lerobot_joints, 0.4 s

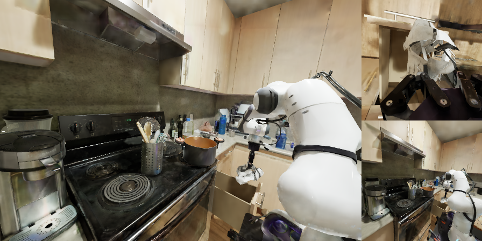R joints -59 38 -15 -92 16 118 -87, 605 232 535, -18 2 -98, -98 -12 18, 43. Camera -376 149 967, 80 58 -17, 59 -80 6
{"j1.pos": -58.6, "j2.pos": 38.0, "j3.pos": -14.7, "j4.pos": -91.6, "j5.pos": 15.5, "j6.pos": 118.0, "j7.pos": -87.3, "grip.pos": 49}

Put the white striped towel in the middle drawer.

{"j1.pos": -61.5, "j2.pos": 50.4, "j3.pos": -12.5, "j4.pos": -78.9, "j5.pos": 18.7, "j6.pos": 118.5, "j7.pos": -87.9, "grip.pos": 5}
